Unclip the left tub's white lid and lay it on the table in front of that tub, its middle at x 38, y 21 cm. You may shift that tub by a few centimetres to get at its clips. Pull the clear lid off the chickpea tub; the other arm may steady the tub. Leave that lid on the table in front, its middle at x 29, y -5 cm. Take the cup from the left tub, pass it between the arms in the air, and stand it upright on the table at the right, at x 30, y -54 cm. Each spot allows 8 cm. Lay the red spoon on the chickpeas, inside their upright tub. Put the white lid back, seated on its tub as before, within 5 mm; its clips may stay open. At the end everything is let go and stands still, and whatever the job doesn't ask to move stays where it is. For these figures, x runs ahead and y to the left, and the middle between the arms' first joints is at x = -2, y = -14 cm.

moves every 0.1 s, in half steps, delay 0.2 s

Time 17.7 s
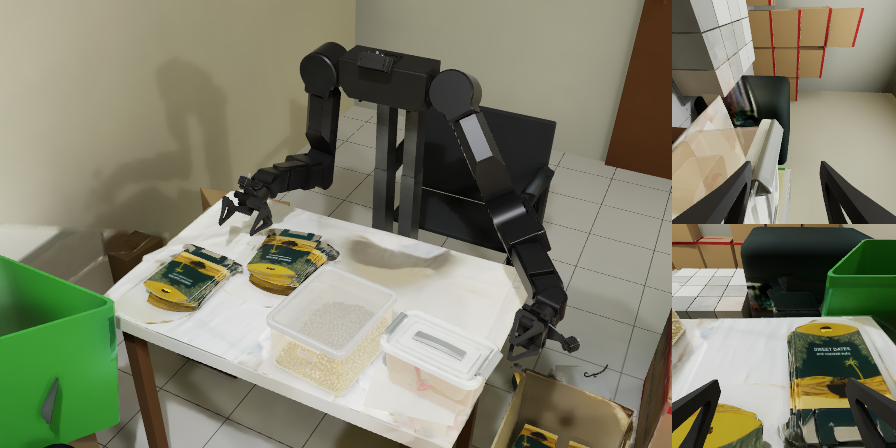C534 R432773644456536418412499547099e477785751 L596774530432511427493401492053e626757643

L521496509
L520494508
L519492506
L514494501
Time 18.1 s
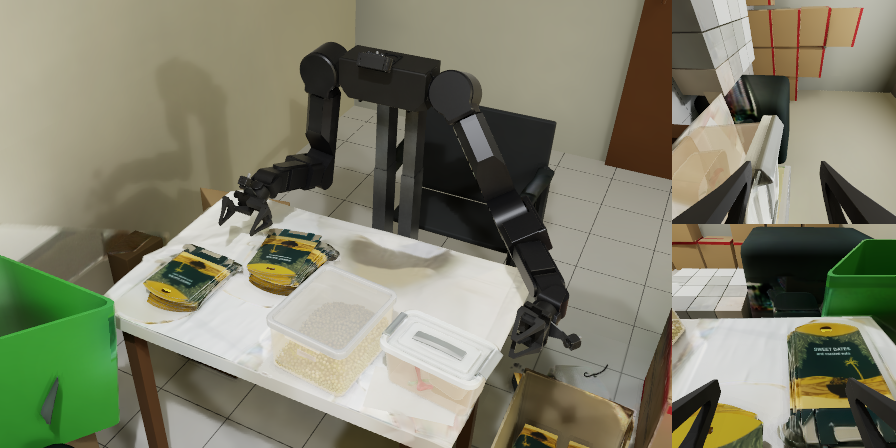C534 R432773644456536418412499547099e477785751 L598774533432511427493401492053e627757645

L511494499
L510494497
L510494497
L510494497
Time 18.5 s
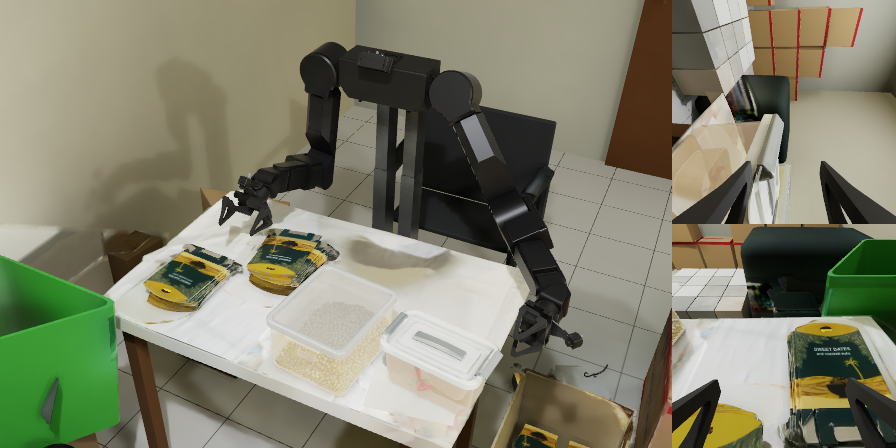C534 R432773644456536418412499547099e477785751 L599774533432511427493401492053e628757645

L508494498
L504498498
hold
hold
L500500530492500493492
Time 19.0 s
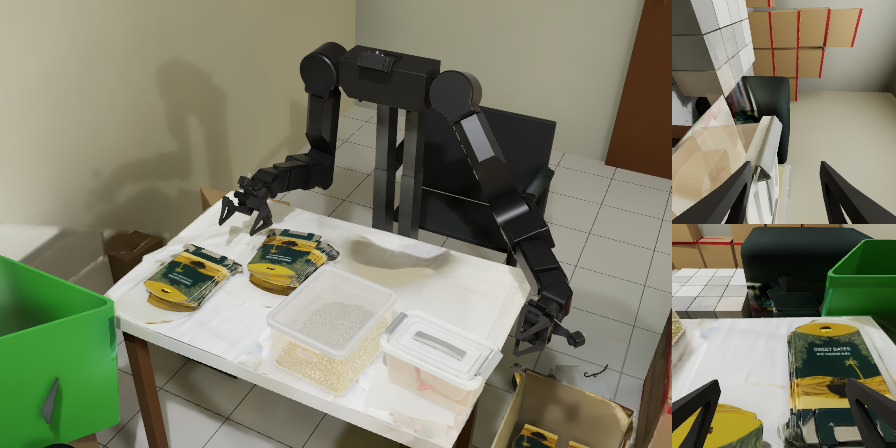C534 R432773644456536418412499547099e477785751 L600773533433511427493401492053e629758648

L499500559485500485492
L495508582484504482485
L476510574480504474485
L457506564476502472485
L434514560477504474485
